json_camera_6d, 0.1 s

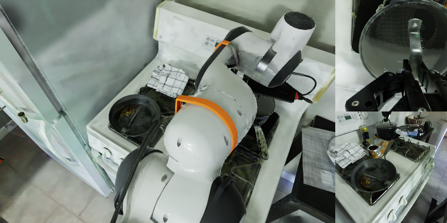R 324 -65 805, 8 41 91, -94 -28 21, 16. Camera 797, 1 -59 -81
{"arm": {"position": [0.324, -0.065, 0.805], "rotation": [-0.345, 0.864, -0.366, -0.935, -0.284, 0.210], "gripper": 0.016}}

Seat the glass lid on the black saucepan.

{"arm": {"position": [0.323, -0.064, 0.805], "rotation": [-0.337, 0.867, -0.368, -0.938, -0.278, 0.205], "gripper": 0.040}}
